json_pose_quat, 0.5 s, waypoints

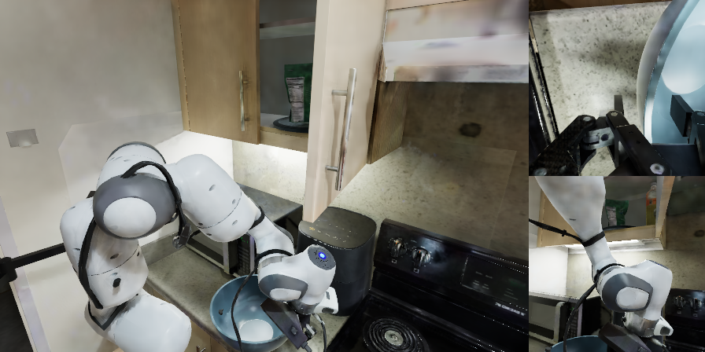R 349 -167 111, 11 30 -95, 12 94 31, 49. Camera -225 -515 836, 75 57 -33, 61 -79 0
{"arm": {"position": [0.349, -0.167, 0.111], "rotation": [0.045, 0.070, 0.984, 0.156], "gripper": 0.049}}

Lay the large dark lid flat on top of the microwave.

{"arm": {"position": [0.355, -0.181, 0.169], "rotation": [0.051, 0.043, 0.991, 0.112], "gripper": 0.048}}
